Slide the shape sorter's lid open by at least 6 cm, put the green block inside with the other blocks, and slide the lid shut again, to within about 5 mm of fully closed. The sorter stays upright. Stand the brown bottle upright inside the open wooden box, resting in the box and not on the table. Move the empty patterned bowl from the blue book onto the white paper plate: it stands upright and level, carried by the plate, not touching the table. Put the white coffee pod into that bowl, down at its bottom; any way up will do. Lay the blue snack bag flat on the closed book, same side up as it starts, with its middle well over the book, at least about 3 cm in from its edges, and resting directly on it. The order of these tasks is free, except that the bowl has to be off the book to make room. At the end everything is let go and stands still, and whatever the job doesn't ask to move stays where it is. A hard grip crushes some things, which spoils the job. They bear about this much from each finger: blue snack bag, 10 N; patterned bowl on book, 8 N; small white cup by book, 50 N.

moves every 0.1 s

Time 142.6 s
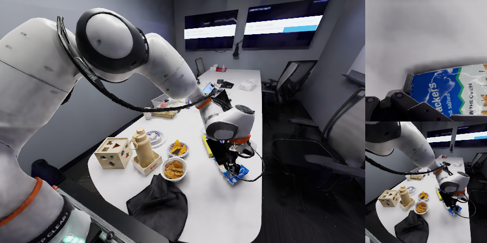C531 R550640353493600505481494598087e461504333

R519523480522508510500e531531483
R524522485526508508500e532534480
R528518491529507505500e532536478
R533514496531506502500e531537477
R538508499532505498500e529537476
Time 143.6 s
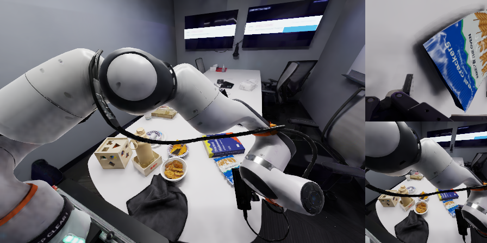C531 R566644343492574566500433575087e478521317

R520501502508500493500e507516493
R514502504505499495500
R510503504503499496500
R509503503503500496500
R509504501502500496500
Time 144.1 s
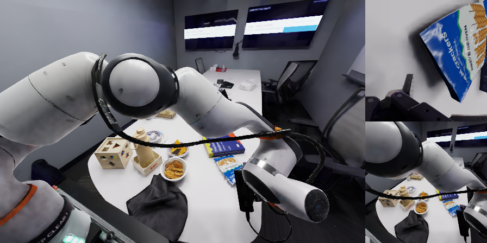C531 R569644344494572569498430572087e479523316

R508504501502500496500
R507504499501500497500
R505503499
R504502499
R502500499
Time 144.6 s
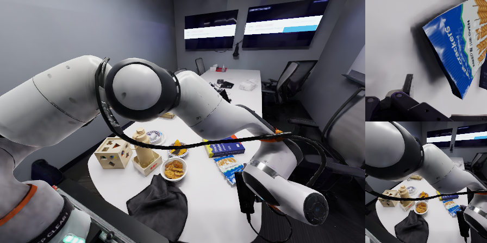C531 R570645344496571570496430571087e480525316

hold
hold
hold
hold
hold
R495508503501500500467
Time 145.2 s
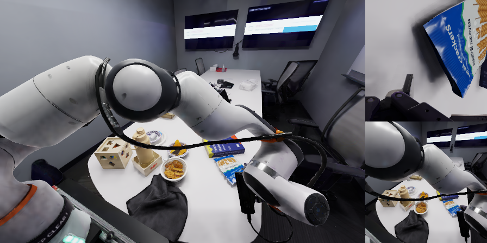C531 R571645344496571570496430571086e480525316

R491516506502500500467
R490523512502500500469
R489527517502500501478
R493521514501500500488
R498513509
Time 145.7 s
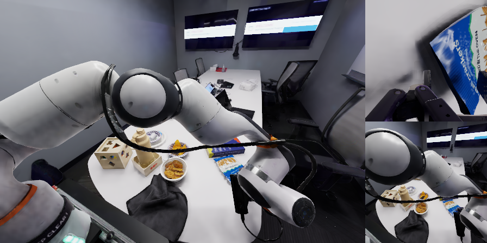C531 R567651348495569572496428569054e480528316

R501506513
R501503520
R499503528
R497504532
R495504531
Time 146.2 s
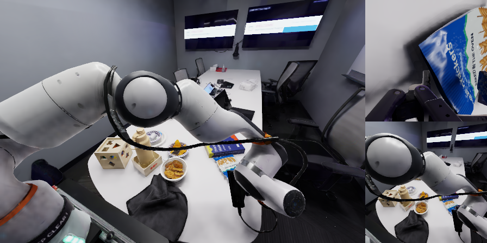C531 R567652355495568573494427568054e479529319

R493504528
R493503524498503501500
R492502522498503501500
R491502521499503502500
R490501519500503502500
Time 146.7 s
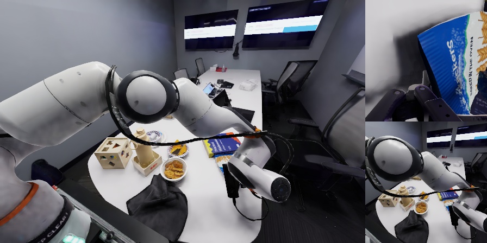C531 R564653364495569573493427568054e477529322

R491501515500503502500
R493499512503503502500
R494498510506503502500
R495498510509503502500
R494497509512502502500
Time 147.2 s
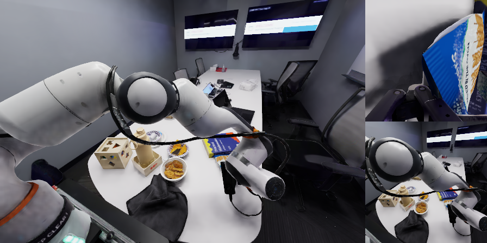C531 R563652369496564576495423564054e477530322

R494496508515501502500
R495496508516500502500
R497495507516500501500
R498495508516500501500
R499497508511500501500
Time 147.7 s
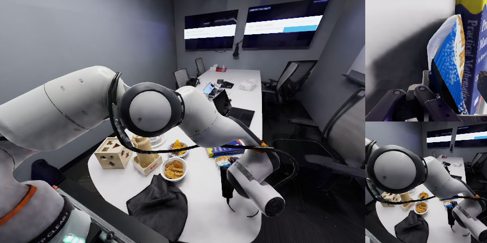C531 R562651370495550587497413549054e480532317

R499498507507500501500
R499499507504500500500
R499499507
R499499506
R498500505
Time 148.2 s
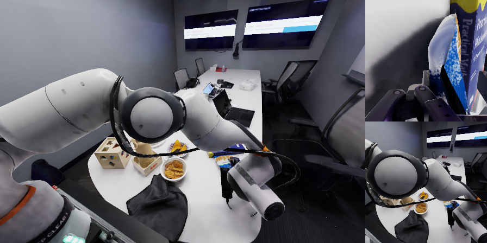C531 R562650371496546589497411546054e481534315

R498500503
R499501502
hold
hold
hold
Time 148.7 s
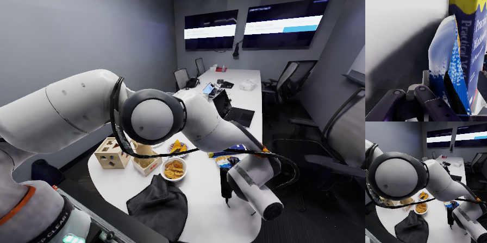C531 R562650372495545589497411545054e481534315

hold
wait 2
R500496498503500501489
R500491496506500501489
R501487494509500501491
R501485493512500501500
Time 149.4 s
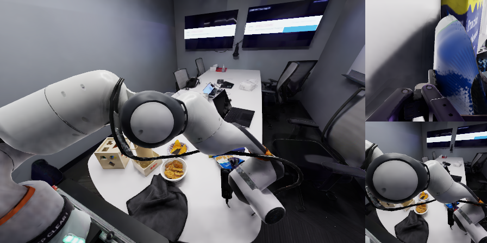C531 R562648371495540592498408540043e482535313

R501481492513500501500
R501477493515500501500
R501470494515500501500
R501464495516500501500
R501462496515500501500
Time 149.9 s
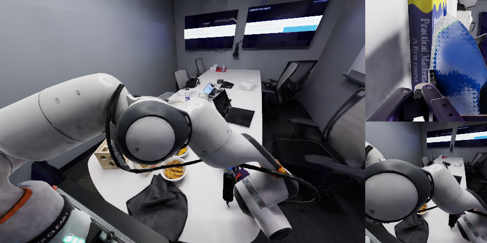C531 R562638368494521598499402521043e484536306

R501461497514500501500
R500472499509500501500
R499482500505500500500
R498490502
R497493503
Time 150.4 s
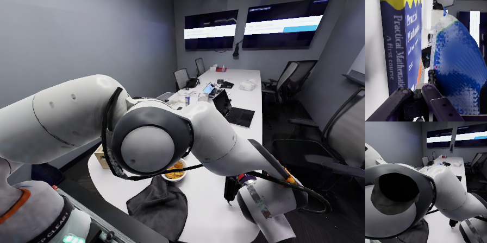C531 R563631367494510599499401510043e485536303

R497494503
R497494502
R497495501
R497496500
R496498500
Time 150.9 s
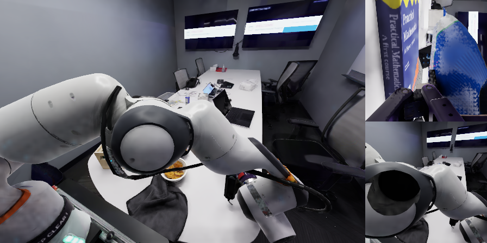C531 R563629368494510599498400510043e485535303

R496500500
R496501500
R497502500
hold
hold
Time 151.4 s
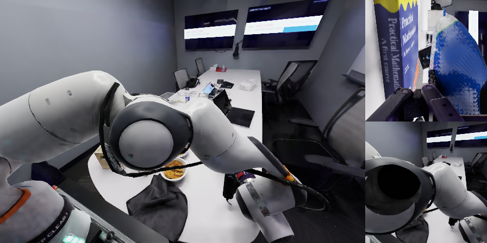C531 R562629368494510599500400510043e485534303

hold
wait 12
R500499513
R499499525
R498499538
R497498547
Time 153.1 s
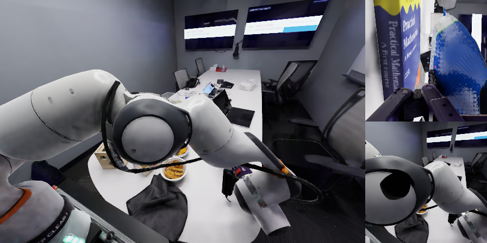C531 R561630374493512599498401512043e484533306

R498497550
R500496550502503502500
R502496548502503502500
R503496547502504503500
R503495546502504503500
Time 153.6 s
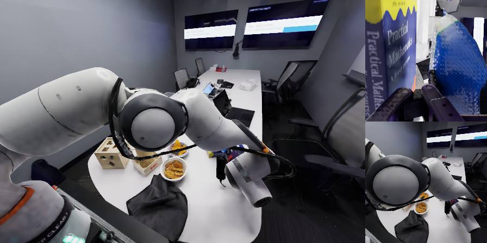C531 R558629392492513599496401513043e482533314

R503496547503504503500
R503497547503503504500
R504498547502503504500
R505500533502503504500
R506505530500503503500
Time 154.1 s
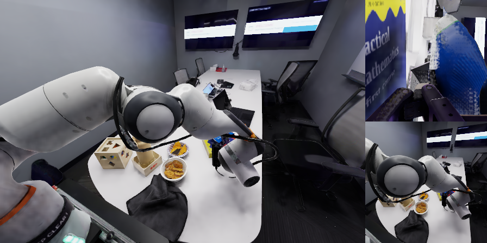C531 R556627408492514599496401514043e479534320

R506509526498503503500
R507510525497503503500
R506514521494503503500
R506516517492503503500
R506515511494503503500
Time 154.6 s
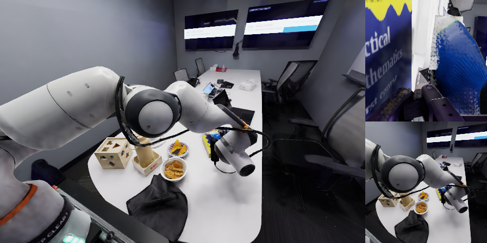C531 R557630416494523597496403522043e477534324

R505515507493502503500
R504515504493502503500
R504515503492501503500
R502515503491501503500
R502515504491501503500
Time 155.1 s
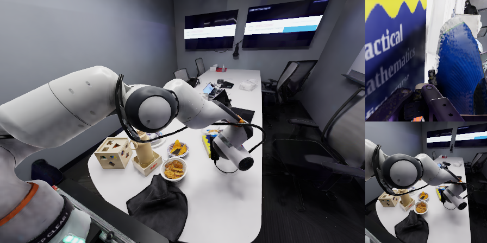C531 R557634417495532595495405532043e475534327

R501514504492501503500
R500511503494501503500
R501508502497501503500
R501506501499501504500
R502505500500501504500
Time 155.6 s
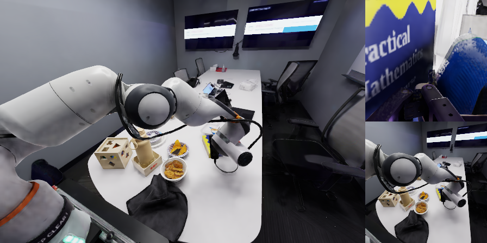C531 R557636418495538592495407538043e474534329

R502505500500501504500
R501504500500501503500
R501504500
R501505501
R501504501
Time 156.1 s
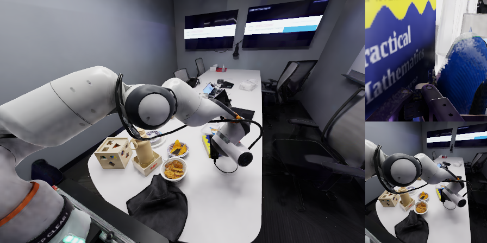C531 R558637418495538592498408538043e474534329

R501503501
hold
hold
R501498499
R500498499
